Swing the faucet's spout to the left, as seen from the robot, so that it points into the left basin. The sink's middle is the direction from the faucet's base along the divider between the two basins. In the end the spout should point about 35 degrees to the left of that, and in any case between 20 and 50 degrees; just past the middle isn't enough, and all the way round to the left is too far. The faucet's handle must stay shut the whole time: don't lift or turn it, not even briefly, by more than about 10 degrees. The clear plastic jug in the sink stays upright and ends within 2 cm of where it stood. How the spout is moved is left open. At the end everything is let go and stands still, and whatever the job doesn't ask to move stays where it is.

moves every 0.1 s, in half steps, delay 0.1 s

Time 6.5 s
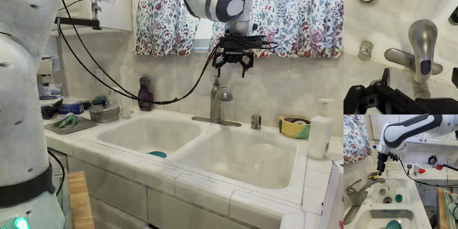C515 R561521472504594534401499513088e469439373

hold
hold
R499516506
R496530508
R490556517501502497500
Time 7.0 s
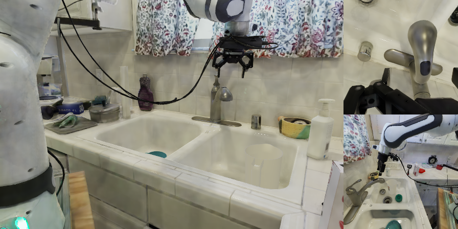C515 R560523472503594533401499513088e469439373

R489578527
R492566530
R492568535
R495566535502504496500
R490556531502508496500
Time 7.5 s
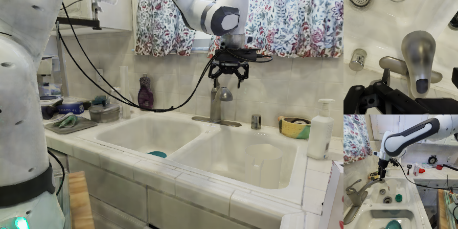C515 R557534473503594533401499513088e470440374

R483548531502512496500
R460530530502524496500
R440516529502534496500
R421506530499540496500
R410498528499544496500
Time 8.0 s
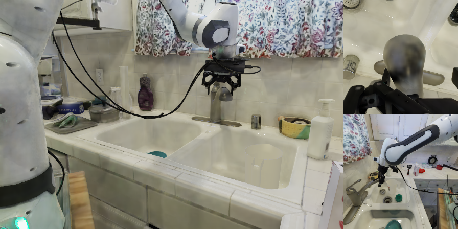C515 R549541478507594533403498525088e467439376

R418494523499538496500
R420494529499540496500
R424494534499542496500
R435496533501538494500
R434496546501538494500
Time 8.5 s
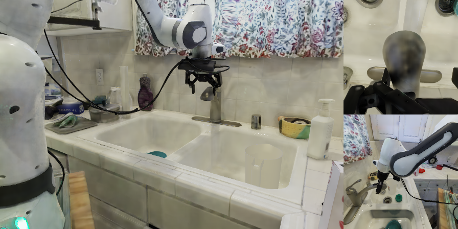C515 R532540484515595529413499549088e458436378

R434498553501542494500
R444498553501538494500
R444498563502538496500
R445498572502540496500
R456498570502536496500
